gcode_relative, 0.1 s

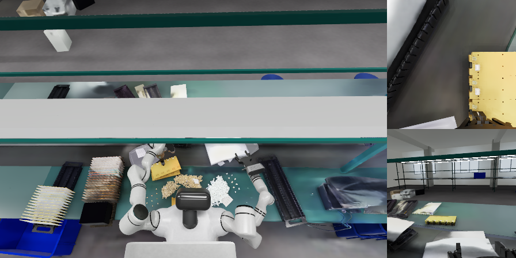R 428 -315 212, 93 27 -25, 28 -96 0, 64. L 444 233 45, 6 6 -100, -92 -39 -8, 6. Camera -126 -41 1346, 55 3 -83, 2 -100 -3

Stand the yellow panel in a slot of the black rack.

T1 G91 G1 X0.0 Y0.0 Z0.0 A0.0 B0.0 C0.0 S60.7
T2 G91 G1 X0.0 Y0.0 Z0.0 A0.0 B0.0 C0.0 S0.0
